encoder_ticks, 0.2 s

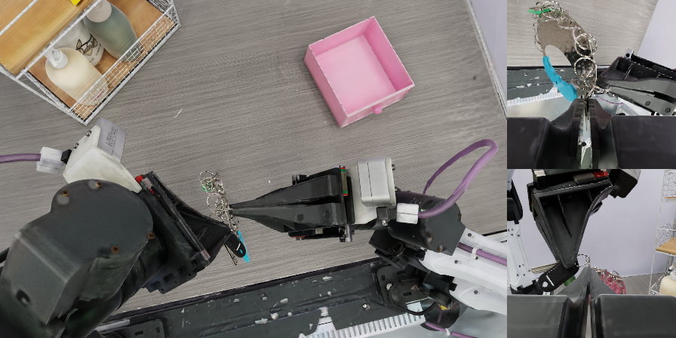R joints 46 71 26 78 -28 19, 177 10 341, 17 86 48, 98 -17 -3, 2. L joints -52 78 103 -77 0 -72, 160 48 350, 38 -48 -79, 23 -78 58, 4. Camera 141 5 764, 18 -4 -98, -22 -98 0
2575,2856,2340,2940,1726,2264,2,1458,2935,3221,1168,2048,1224,4

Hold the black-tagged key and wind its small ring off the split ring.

2579,2859,2330,2955,1726,2271,0,1453,2947,3241,1161,2061,1215,0
